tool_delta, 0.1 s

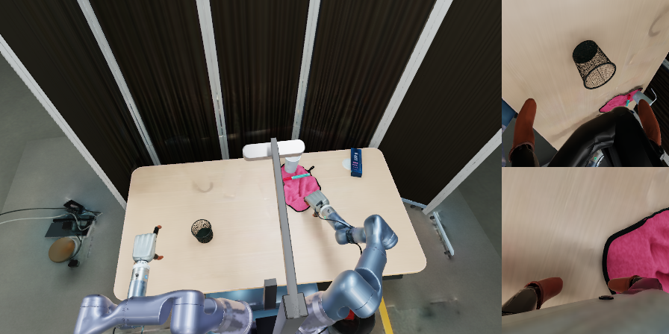R 255 1334 673, -20 98 -3, -38 -5 92, 48, tips -7 93 123, -17 132 144, -21 86 87, -36 86 75, -51 88 65. L -394 1180 455, 51 75 41, -6 -45 89, 104, tips 34 64 135, 45 156 135, 39 78 83, 51 81 67, 66 79 55. Camera 1397, -2 82 57, 100 3 0

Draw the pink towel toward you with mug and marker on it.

R504513518504498498497 L500500500500500500499
